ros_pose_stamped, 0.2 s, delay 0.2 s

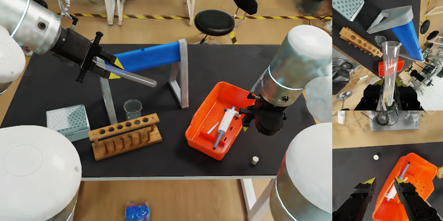R 570 -278 129, 10 6 -99, 11 99 7, 44. L 625 133 327, 13 -69 -71, 78 -37 50, 19. Camera 58 23 856, 63 -3 -78, -3 -100 2
right_pose: {position: {x: 0.5698, y: -0.2777, z: 0.1291}, orientation: {x: 0.058, y: 0.997, z: 0.033, w: 0.049}}
right_gripper: {position: 0.0437}
left_pose: {position: {x: 0.6249, y: 0.1331, z: 0.3268}, orientation: {x: 0.819, y: 0.429, z: -0.110, w: 0.365}}
left_gripper: {position: 0.0193}

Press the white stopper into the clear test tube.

right_pose: {position: {x: 0.5158, y: -0.3051, z: 0.0527}, orientation: {x: 0.128, y: 0.992, z: 0.001, w: -0.004}}
right_gripper: {position: 0.0443}
left_pose: {position: {x: 0.6247, y: 0.1332, z: 0.3266}, orientation: {x: 0.819, y: 0.428, z: -0.110, w: 0.365}}
left_gripper: {position: 0.0000}
